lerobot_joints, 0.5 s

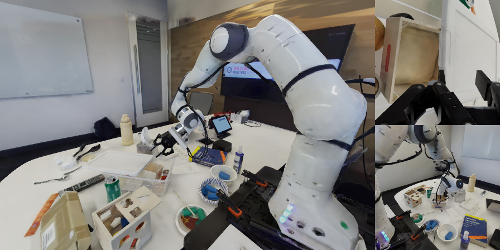R joints -3 45 1 -108 88 133 -36, 640 113 173, 31 73 -61, 56 37 74, 44. Camera -20 493 610, 68 -65 -34, -68 -73 3
{"j1.pos": -3.2, "j2.pos": 44.7, "j3.pos": 0.7, "j4.pos": -108.4, "j5.pos": 88.0, "j6.pos": 132.9, "j7.pos": -35.5, "grip.pos": 50}

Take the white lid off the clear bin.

{"j1.pos": -3.4, "j2.pos": 50.7, "j3.pos": 5.4, "j4.pos": -107.9, "j5.pos": 110.3, "j6.pos": 136.4, "j7.pos": -58.2, "grip.pos": 50}
